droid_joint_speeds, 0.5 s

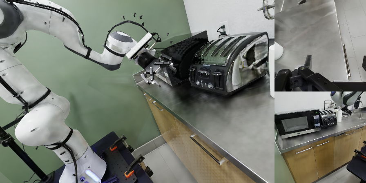R joints -20 -7 23 -138 -55 113 -31, 459 -161 464, -1 -79 -61, -90 27 -35, 88. Camera 129 -585 658, 36 87 -34, 79 -48 -38

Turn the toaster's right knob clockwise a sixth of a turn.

[-0.37, 0.42, 0.31, 0.01, -0.97, 0.10, -0.72, 0.00]
